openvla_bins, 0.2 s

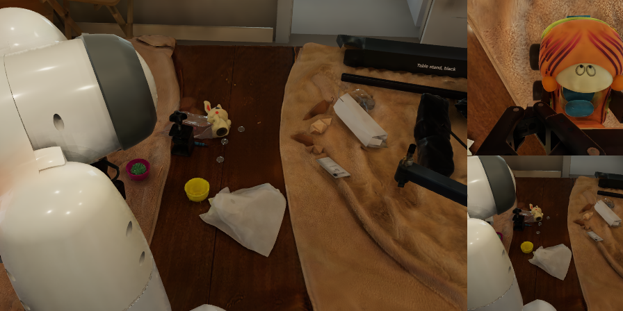R -284 107 1043, 3 72 70, -87 -33 37, 65. Camera 892, -2 -71 -70

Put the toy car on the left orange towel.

115 135 124 128 128 128 71
